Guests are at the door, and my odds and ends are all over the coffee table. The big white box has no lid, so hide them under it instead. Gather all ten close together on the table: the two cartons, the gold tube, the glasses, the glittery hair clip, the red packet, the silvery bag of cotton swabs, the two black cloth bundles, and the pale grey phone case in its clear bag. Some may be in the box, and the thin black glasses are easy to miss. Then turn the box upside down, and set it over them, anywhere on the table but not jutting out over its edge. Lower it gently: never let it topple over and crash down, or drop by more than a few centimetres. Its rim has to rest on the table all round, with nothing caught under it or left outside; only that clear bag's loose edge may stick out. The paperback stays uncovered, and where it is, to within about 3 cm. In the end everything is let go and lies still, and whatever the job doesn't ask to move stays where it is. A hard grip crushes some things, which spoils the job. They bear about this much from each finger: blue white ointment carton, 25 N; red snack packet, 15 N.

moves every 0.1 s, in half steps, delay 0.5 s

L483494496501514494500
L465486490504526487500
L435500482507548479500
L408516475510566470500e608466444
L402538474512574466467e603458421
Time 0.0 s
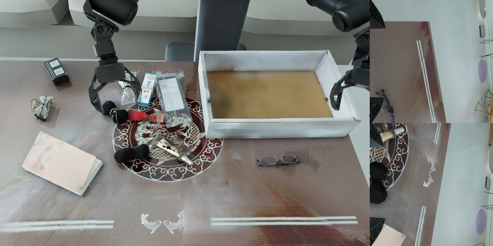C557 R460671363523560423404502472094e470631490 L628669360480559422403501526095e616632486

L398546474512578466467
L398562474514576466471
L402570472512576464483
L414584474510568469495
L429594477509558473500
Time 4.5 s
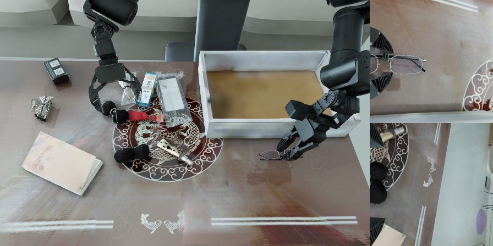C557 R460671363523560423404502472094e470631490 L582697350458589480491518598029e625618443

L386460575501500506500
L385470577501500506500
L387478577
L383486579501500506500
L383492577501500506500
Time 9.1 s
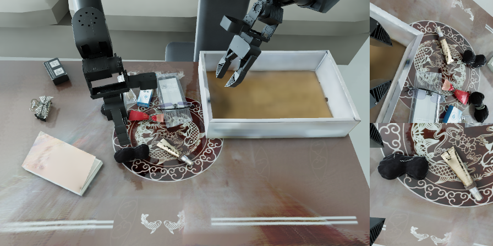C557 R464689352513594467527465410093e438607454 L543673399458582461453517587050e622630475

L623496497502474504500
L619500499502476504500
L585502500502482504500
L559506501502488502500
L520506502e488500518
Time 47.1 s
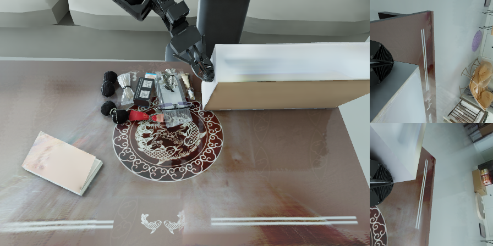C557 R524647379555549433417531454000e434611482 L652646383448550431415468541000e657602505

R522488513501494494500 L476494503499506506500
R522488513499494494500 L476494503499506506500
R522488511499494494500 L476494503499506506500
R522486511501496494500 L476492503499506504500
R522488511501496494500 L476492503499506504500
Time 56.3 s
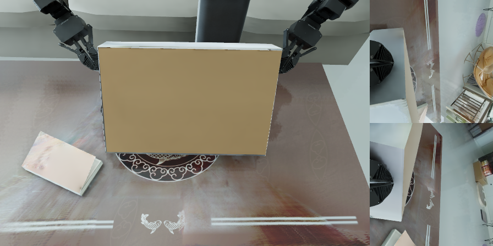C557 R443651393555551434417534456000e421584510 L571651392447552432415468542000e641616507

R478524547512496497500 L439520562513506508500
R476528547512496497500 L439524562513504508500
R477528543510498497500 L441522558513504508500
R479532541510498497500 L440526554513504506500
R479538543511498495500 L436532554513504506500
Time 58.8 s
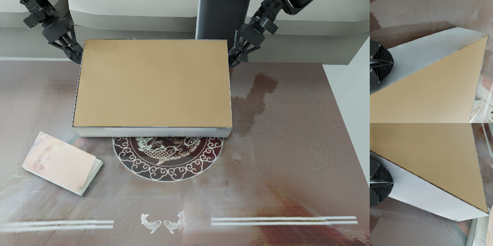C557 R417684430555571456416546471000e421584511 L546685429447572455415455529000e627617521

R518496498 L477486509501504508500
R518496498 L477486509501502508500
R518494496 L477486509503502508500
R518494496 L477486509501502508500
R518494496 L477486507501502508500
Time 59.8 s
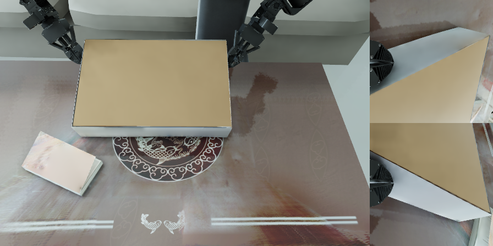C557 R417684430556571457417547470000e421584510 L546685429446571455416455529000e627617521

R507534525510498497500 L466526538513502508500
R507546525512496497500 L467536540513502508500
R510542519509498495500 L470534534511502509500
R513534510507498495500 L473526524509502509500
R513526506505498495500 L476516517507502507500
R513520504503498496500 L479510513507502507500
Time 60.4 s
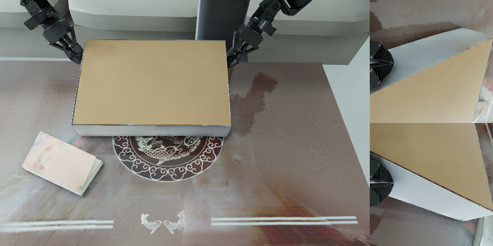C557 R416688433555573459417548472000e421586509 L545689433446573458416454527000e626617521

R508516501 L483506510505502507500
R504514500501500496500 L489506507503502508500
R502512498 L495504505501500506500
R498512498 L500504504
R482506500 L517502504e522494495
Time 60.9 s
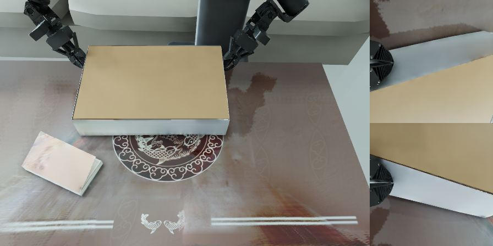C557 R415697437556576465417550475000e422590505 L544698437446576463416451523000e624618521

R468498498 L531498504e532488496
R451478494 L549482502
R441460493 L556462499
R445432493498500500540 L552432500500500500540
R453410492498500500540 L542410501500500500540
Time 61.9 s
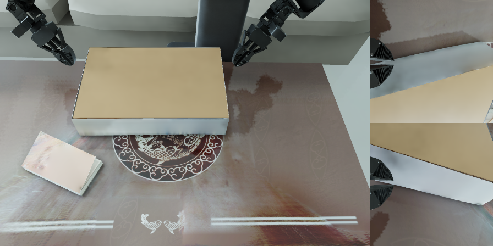C557 R403690438558574466418552475016e420590500 L555690439443574465418447523014e635612522

R501498496498500500521 L500500500500500500522
R501496496498500500510 L500500500500502500511
R501498496
hold
hold
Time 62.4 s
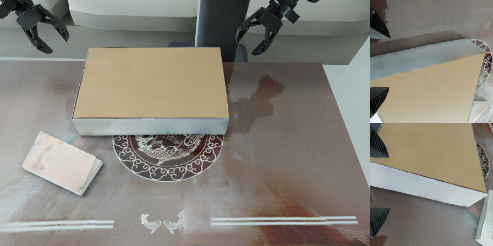C557 R400676438557575466418552475084e417578504 L558675439443574465418448523083e638607525

hold
hold
hold
hold
hold
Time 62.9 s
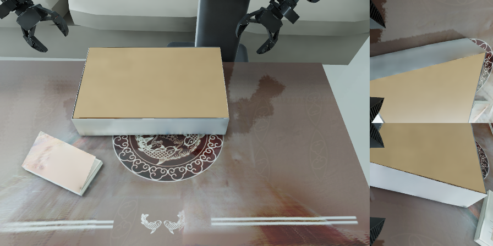C557 R400675437557574466418552475094e417578504 L558675439443574465418448523095e638607525

hold
hold
hold
hold
hold
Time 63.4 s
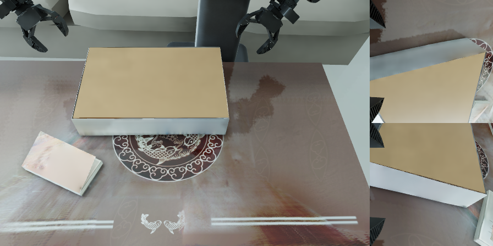C557 R400675437557574466418551475094e417578504 L558675439443574465418448523095e638607525

hold
hold
hold
hold
hold
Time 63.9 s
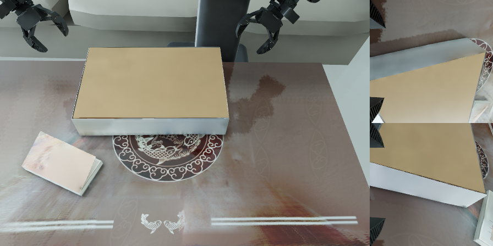C557 R400675437557574466418551475094e417578504 L558675439443574465418448523095e638607525

done
